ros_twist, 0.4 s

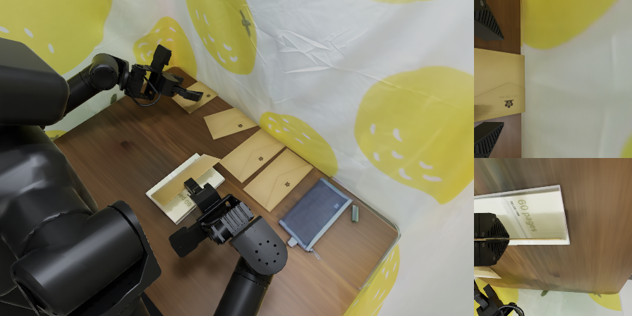R 267 -73 74, 18 77 -61, 2 61 79, 2. L 562 233 27, 75 -8 -66, -6 -100 5, 107. Camera 57 -451 838, 40 38 -84, 68 -73 -1

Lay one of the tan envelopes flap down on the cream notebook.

right_twist: {linear: {x: -0.001, y: 0.000, z: -0.005}, angular: {x: 0.01, y: -0.01, z: 0.01}}
right_gripper: {position: 0.016}
left_twist: {linear: {x: 0.000, y: -0.003, z: -0.016}, angular: {x: 0.00, y: 0.00, z: 0.00}}
left_gripper: {position: 0.108}
